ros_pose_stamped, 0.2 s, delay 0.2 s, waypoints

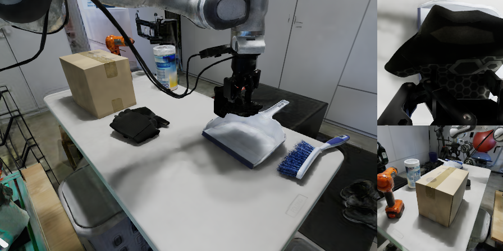R 682 -270 131, -2 -3 -100, 100 -7 -2, 71. Camera 165 -593 434, 57 62 -54, 73 -69 -3
pose: {position: {x: 0.6824, y: -0.2698, z: 0.1308}, orientation: {x: 0.731, y: 0.683, z: -0.019, w: 0.005}}
gripper: {position: 0.0707}

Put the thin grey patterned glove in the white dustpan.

pose: {position: {x: 0.7213, y: -0.2951, z: 0.0634}, orientation: {x: 0.737, y: 0.676, z: -0.005, w: -0.002}}
gripper: {position: 0.0302}
